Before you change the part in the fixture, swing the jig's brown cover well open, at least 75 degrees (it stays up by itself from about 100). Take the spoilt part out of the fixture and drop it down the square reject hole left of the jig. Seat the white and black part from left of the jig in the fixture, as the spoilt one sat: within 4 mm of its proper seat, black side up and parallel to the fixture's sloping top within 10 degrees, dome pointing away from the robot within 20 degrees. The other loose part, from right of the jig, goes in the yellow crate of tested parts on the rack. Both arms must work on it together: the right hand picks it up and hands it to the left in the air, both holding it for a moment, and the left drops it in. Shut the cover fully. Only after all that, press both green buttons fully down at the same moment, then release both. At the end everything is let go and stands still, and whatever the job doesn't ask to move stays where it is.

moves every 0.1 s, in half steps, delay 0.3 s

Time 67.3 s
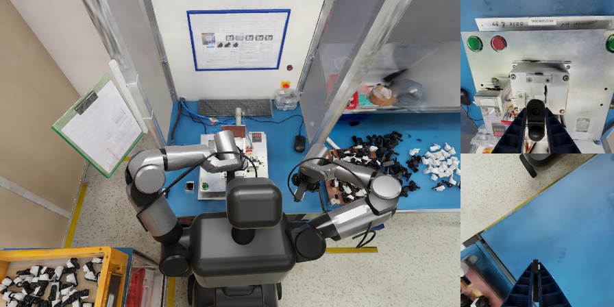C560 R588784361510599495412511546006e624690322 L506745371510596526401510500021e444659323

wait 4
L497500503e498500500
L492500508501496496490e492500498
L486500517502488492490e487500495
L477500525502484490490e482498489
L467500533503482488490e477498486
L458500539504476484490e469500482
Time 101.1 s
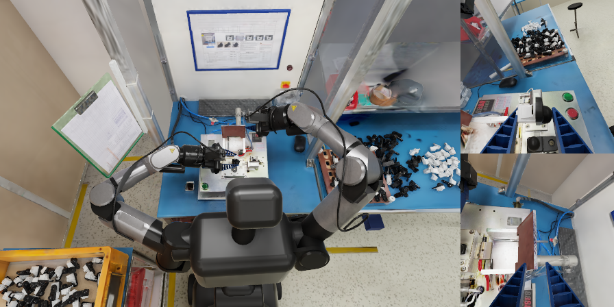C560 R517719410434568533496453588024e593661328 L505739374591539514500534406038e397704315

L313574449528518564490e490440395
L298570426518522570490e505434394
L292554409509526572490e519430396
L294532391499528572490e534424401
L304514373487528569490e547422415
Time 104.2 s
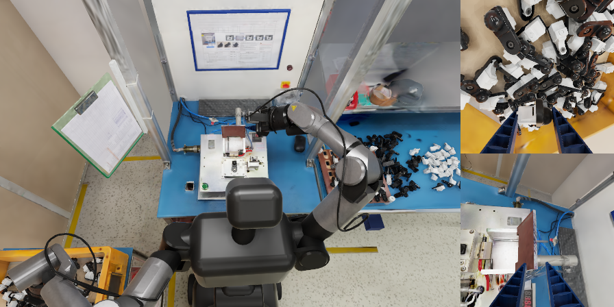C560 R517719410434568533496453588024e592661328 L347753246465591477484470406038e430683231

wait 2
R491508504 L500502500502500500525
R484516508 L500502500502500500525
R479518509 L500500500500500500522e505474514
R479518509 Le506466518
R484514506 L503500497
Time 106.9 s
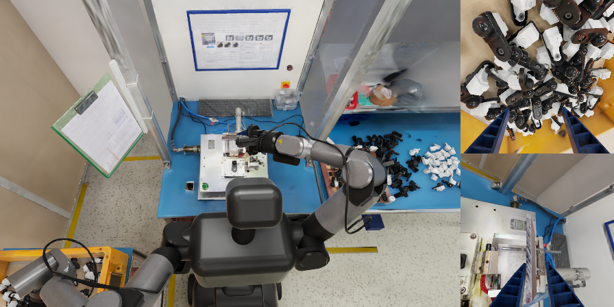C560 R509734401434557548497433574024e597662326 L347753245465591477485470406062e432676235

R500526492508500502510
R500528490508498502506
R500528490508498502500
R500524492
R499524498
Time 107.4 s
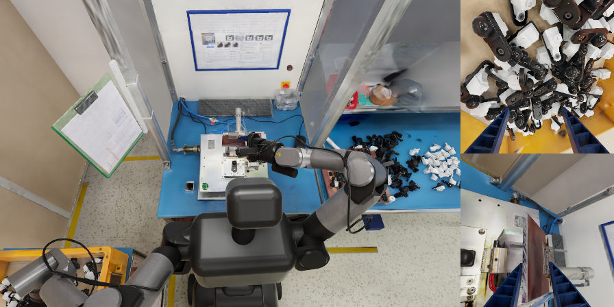C560 R509740398433553553497427569034e599665328 L347753245465591477485470406062e432675236

R498524501
R499526504
R500522502
R499522506502500500505 Le502488511
R498522508502500500505 Le502486511
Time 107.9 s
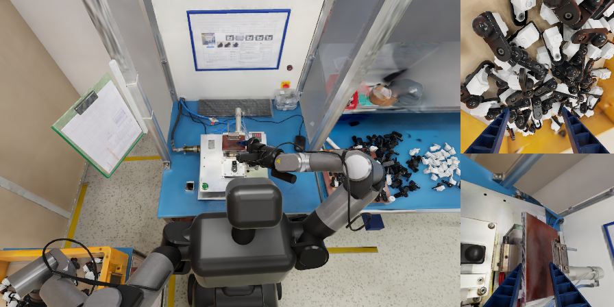C560 R509747398433552553497426567034e600669333 L347753245465591477485470406062e432674236

R507508498
R513492489
R515486487
R515486487
R510486492
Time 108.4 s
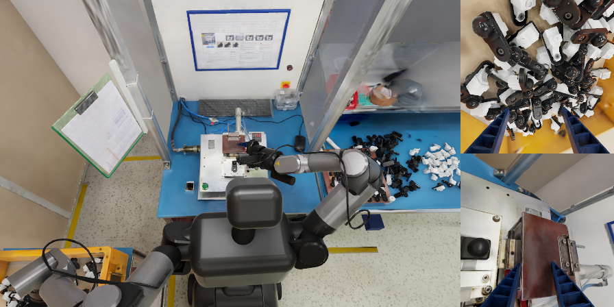C560 R511750397433551554497426567039e601671335 L347754245465591477485470406062e432673237

R505478495500500500524 L500492500
R505472495502500500524 L500482500
R505466497502500500513 L498476500e506486510
R505466495 L499476498e508484510
R505462497 L499476498
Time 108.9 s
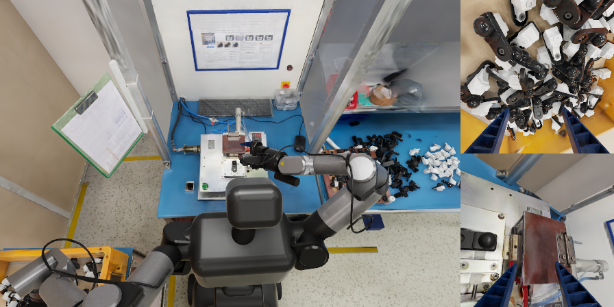C560 R513746395433552554497426567061e604669329 L348752245465591477484470406062e433672238

R505464497 L499476498
R502478499 L499484498
R500488500 L499492498
R498496500 L500498498
hold
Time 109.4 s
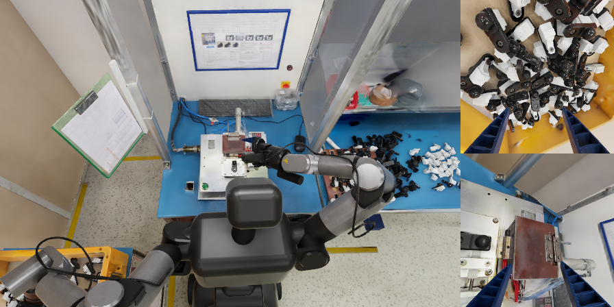C560 R515740394433552554497426567062e605666324 L347747245465591477485470406062e434670239

hold
L499498512502502500500e499496504
L494496550502514500500e493490513
L491498605504530499500e483484527
L499506656507542496500e474476541
L517516695510552492500e468474554
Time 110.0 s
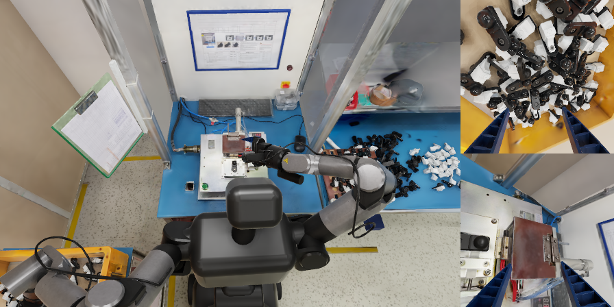C560 R514740394433552554497426567062e605666323 L347747249464591479481471406062e433669241

L546530725511562488500e464474565
L584546740512566482500e459476575
L627564741514570475500e454482581
L670578726516568467500e451492585
L707584698518564461500e450502587
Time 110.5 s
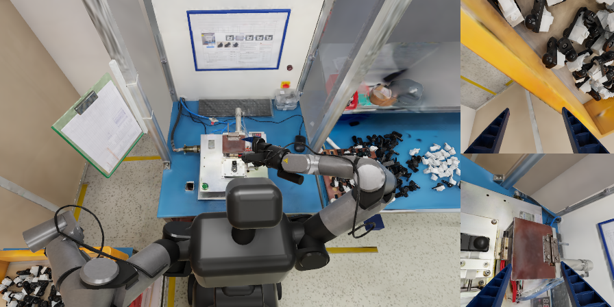C560 R514739394433552554497426567062e605666323 L353751295466594503442482421062e426664252

L736578664519558455500e451512583
L751564626520550451500e450522579
L750546591518540451500e452532571
L739524560516532450500e454538563
L719504538516526450500e458544554
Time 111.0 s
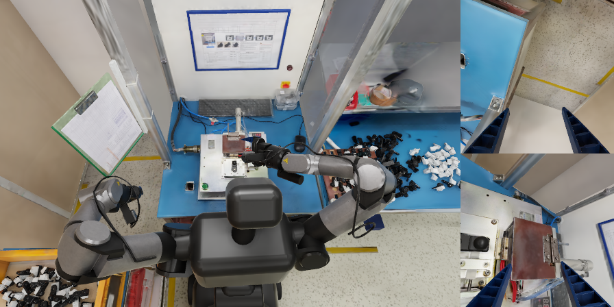C560 R514739394433552554497426567062e605666323 L403769347509595530408519466062e413664273

L688488521513516456500e463544543
L656478509509510461500e468544531
L625472501508506465500e472540522
L593472498507502473500e478534515
L564478497504500483500e486524509
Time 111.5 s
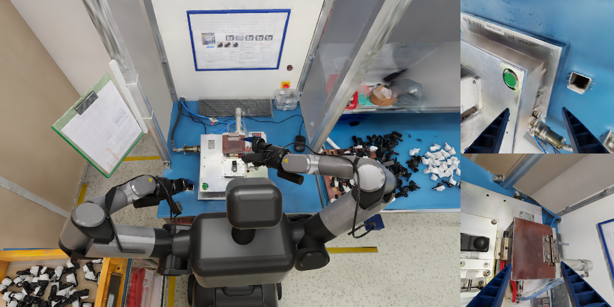C560 R514739394433552554497426567062e605666323 L462771361556574536422562494062e402675288

L537486499503500488500e492514506
L515494499e497506503
hold
hold
hold
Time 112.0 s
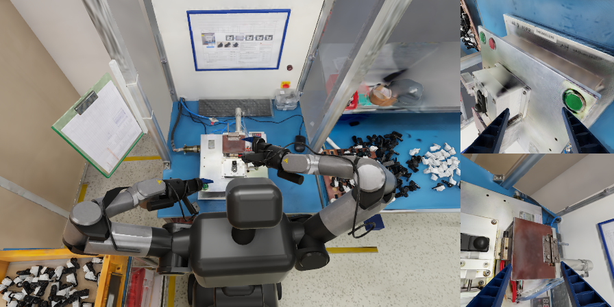C560 R514739394433551554497426567062e605666323 L477766361567563539432573497062e398681291

hold
R500498498502498499500e504502499
R502496490504492499500e514508491
R504492476507482498500e530516485
R510494465510476494500e545526476
R515492456512470493500e555536470
R519498447514464491500e560548465
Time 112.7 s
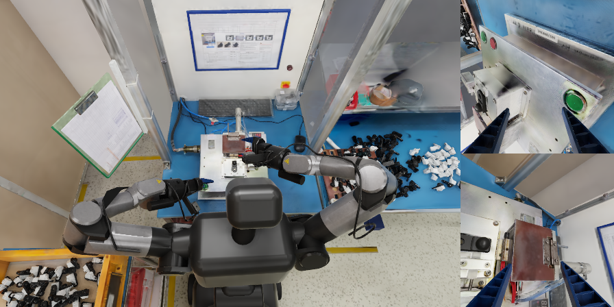C560 R514738392430551551492424565062e609669321 L477766361567563539432574497062e398681291

R524504442519460488500e564562464
R532516438522460485500e564576464
R534526436525458483500e560586465
R533538438525458483500e553594469
R535548447527460482500e543600475
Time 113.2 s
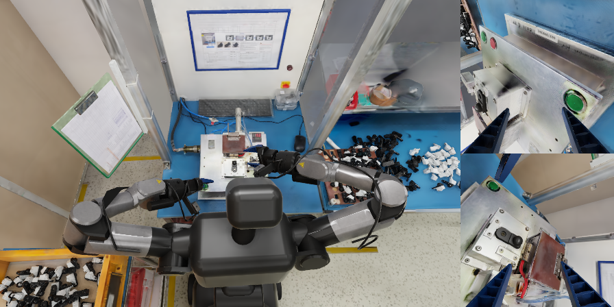C560 R520740377422553533463418544062e623682314 L477766361567563539432574497062e398681291

R538558454526462479500e534602479
R528556460526464479500e522602487
R524554471525468481500e512598493
R520554478523472483500e505590495
R516548485518476484500e498580500
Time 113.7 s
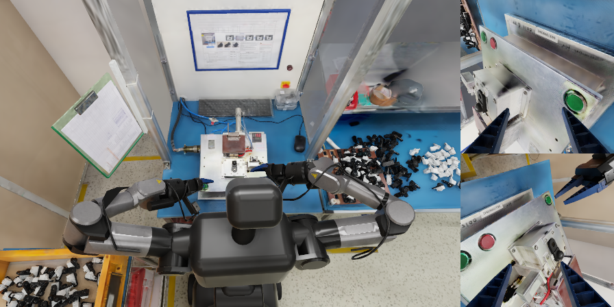C560 R530753364425563519437423506062e633705308 L477766361567563539432574497062e398681291

R511540488515482487500e496566501
R506528493513486491500e494548501
R501518494505490495500e496528501
R499506496e498512501
hold
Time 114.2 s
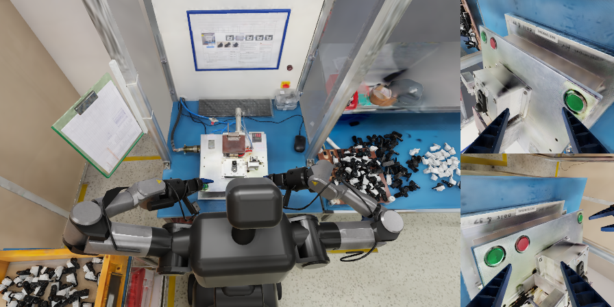C560 R535765361431571516427434482062e634723307 L477766361567563539432574497062e398681291

hold
hold
hold
hold
hold
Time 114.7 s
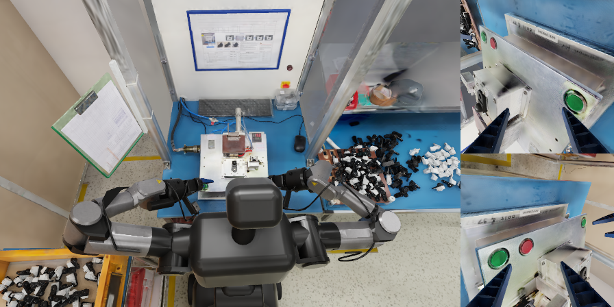C560 R535766361431571516427434480062e633726307 L477766361567563539432574497062e398681291

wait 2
R500506502 L500506502
R501512504 L499510504
R499514506 L497512505
R499512506 L497512505
R499510504 L499512506
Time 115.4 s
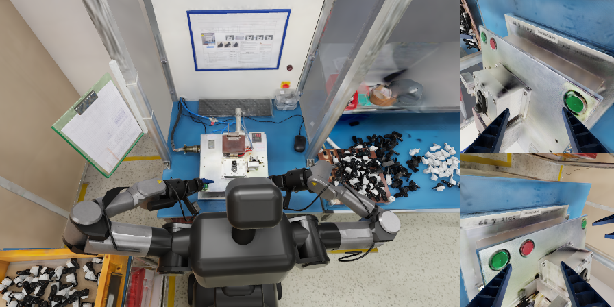C560 R535767361431571515427434479062e633726307 L477767361567563538432574497062e398682292

R499508504 L499510506
R499508504 L497510503
R499508504 L497508503
R500506502 L497508503
R500506502 L497506505
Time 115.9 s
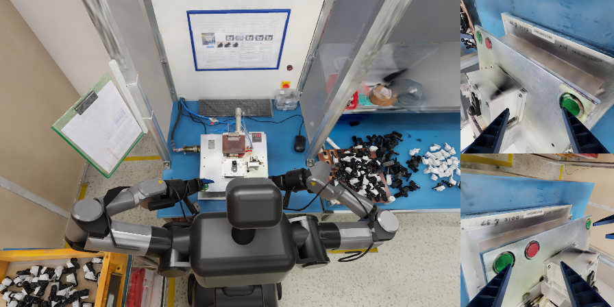C560 R535770362431571515427434480062e633728307 L477770362567563538432574497062e397684294

R499506504 L497506503
R500506502 L499506504
R500504502 L499506504
R500504502 L497506503
R500506502 L497506503
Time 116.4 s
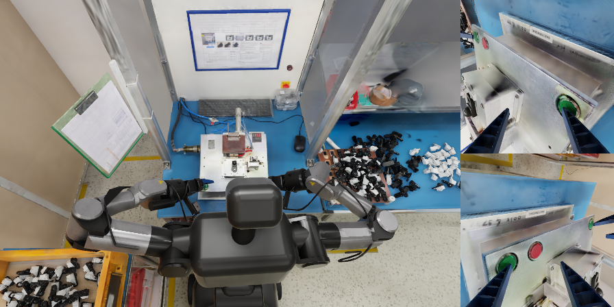C560 R535771362431571515428434480062e633729307 L477771362567563538433574497062e397685295

R500506502 L497504503
R500506502 L497504503
R500506502 L499506504
R500508502 L497506503
R501508502 L497506503
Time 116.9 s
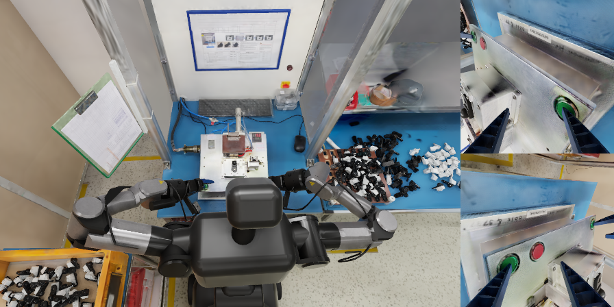C560 R535772363431571515428434480062e633729308 L477772363567563538433574497062e396686296

R501510502 L497504503
R504510501 L498504501
R504510501 L496504501
R504510501 L496504501
R504510501 L496504501
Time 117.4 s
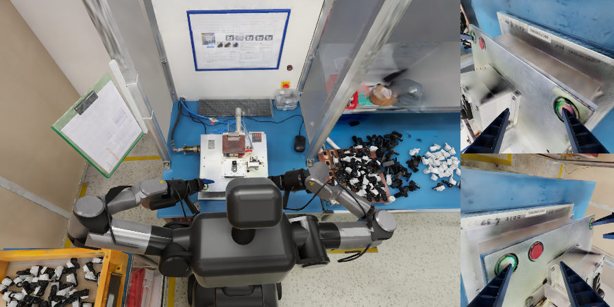C560 R534772363430570515428434479060e632730308 L477773363568563538433574497062e396687297

R506510499 L496504501
R506510499 L496504501
R506510499 L496504501
R506510499 L496504501
R506510499 L496504501
R506510499 L496504501
R506510499 L496504501
R506510499 L496504501
R506510499 L496504501
R506508499 L496504501
R506508499 L496502501
R505496497 L494490499
R506484493 L495480495
R502474492 L502470492
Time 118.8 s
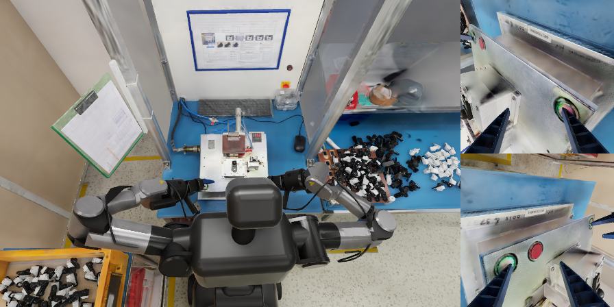C560 R534772363430570516428433479060e632729308 L477773363567563538433574497061e396686296

R502474492 L504468493
R501482496 L503476497
R505482497 L497478495
R508478494 L494476490
R510474494 L494472492
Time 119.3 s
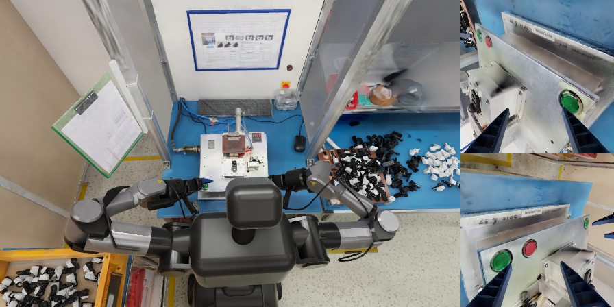C560 R535768362431571515428434480062e633727307 L477768362567563539432574497062e398682292

R510474494 L494470492
R510474494 L492470490
R510474494 L492470490
R505482495 L495480495
R502492499 L499492498
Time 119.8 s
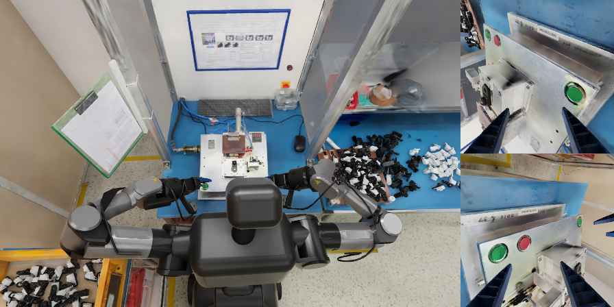C560 R536762360431571515428434479062e634725306 L475762360567563539432574496062e400678287

hold
hold
hold
hold
hold
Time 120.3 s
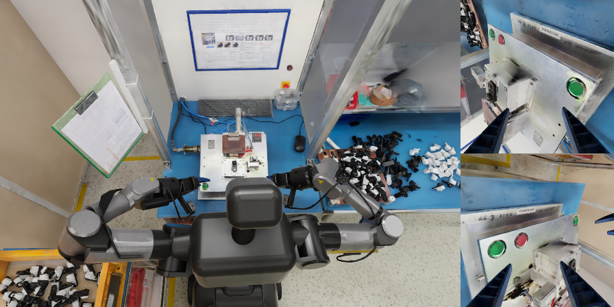C560 R537759359431571515428434479062e634724305 L474759359567563539432574497062e402675283

hold
hold
hold
hold
hold
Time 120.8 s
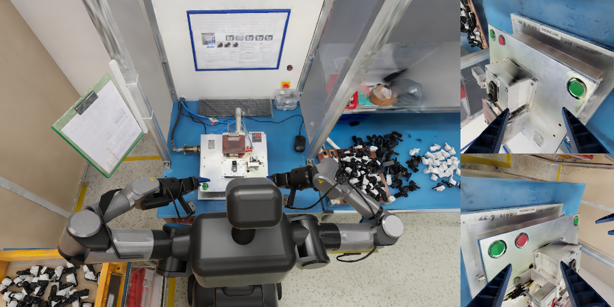C560 R537759359431571515428434480062e634724305 L474759359567563539432574497062e402675283

hold
hold
hold
hold
hold
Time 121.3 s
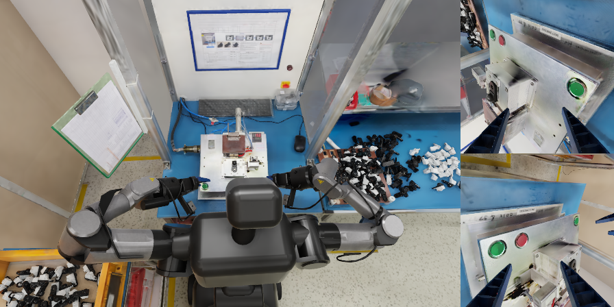C560 R537759359431571515428434480062e634724305 L474759359567563539432574497062e402675283

done
